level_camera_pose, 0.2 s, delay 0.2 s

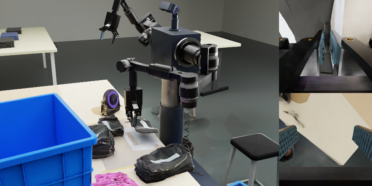R -235 446 2287, -28 96 -8, -85 -21 48, 84. L -33 777 1628, 0 100 -1, -95 0 -30, 9. Camera 872, 0 34 94, 100 0 0
R441612822472596492415479548084 L492694657500600499405500470009

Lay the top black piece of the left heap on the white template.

R441611822472596492415479548084 L491700657500600500405500469000
